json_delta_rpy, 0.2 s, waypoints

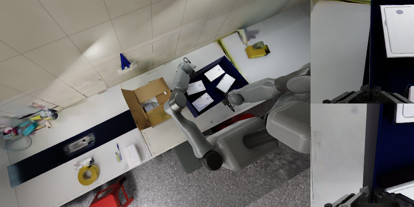R 273 -262 257, 12 -39 -91, 99 16 7, 7. L 587 -145 244, 5 -63 -77, -99 -10 2, 3. Camera 206 441 1400, 24 -11 -96, -44 -90 0

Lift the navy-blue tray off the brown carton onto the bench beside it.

{"right": {"position": {"x": -4.9, "y": -6.0, "z": -12.9}, "rotation": {"roll": -0.3, "pitch": 0.2, "yaw": 0.1}, "grip": 0.00}, "left": {"position": {"x": -3.2, "y": -9.7, "z": -8.9}, "rotation": {"roll": -0.6, "pitch": -0.2, "yaw": -0.2}, "grip": 0.00}}
